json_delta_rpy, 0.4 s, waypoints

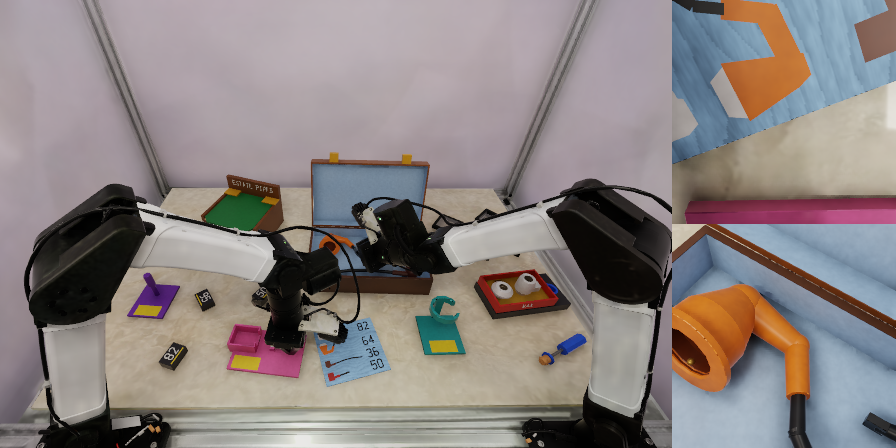R 388 -48 87, 69 41 -60, 55 -83 7, 30. L 181 107 21, -1 -1 -100, -99 12 0, 26. Camera -172 28 638, 76 -1 -65, -1 -100 1

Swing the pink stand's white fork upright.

{"right": {"position": {"x": 0.0, "y": 0.0, "z": -0.1}, "grip": 0.34}, "left": {"position": {"x": 2.3, "y": -3.9, "z": 19.6}, "rotation": {"roll": -23.2, "pitch": 1.8, "yaw": -1.7}, "grip": 0.24}}
